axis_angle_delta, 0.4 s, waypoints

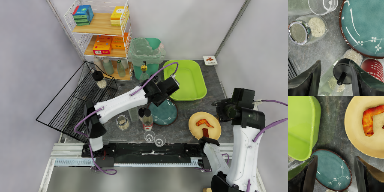R 169 -343 226, 51 -29 -81, -86 -23 -45, 50. L 254 -29 209, 57 -15 -81, -66 -67 -35, 38. Camera -114 17 859, 50 2 -86, 0 -100 -2

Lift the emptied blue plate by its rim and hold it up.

right position: 0.3 0.0 5.8; rotation: -0.21 -0.92 0.34 10.6; gripper: 5.0
left position: -3.3 -3.2 -4.0; rotation: 0.88 -0.03 -0.47 8.2; gripper: 3.8
